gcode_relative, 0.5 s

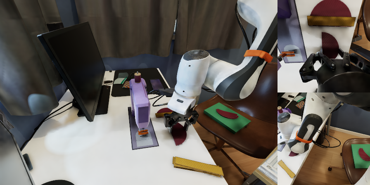R 339 366 9, 0 0 -100, -37 -93 0, 70. Camera 98 691 460, 74 -39 -55, -48 -88 -2

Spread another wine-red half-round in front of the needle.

G91 G1 X-1.7 Y-0.1 Z21.3 A0.0 B-0.1 C-0.2 S88.6
